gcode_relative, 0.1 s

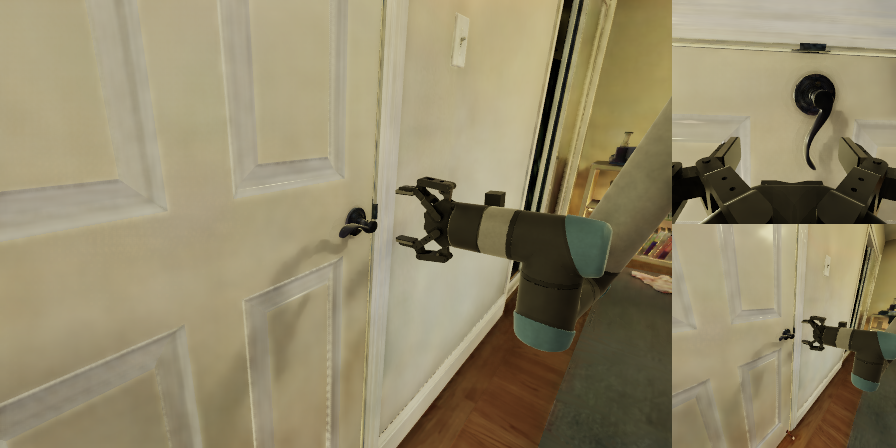R 715 40 179, 100 -3 -6, -6 -4 -100, 85. Camera 418 568 353, 62 -72 -31, -75 -66 1

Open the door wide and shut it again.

G91 G1 X-3.0 Y2.0 Z-2.4 A0.6 B-0.8 C0.1 S84.9
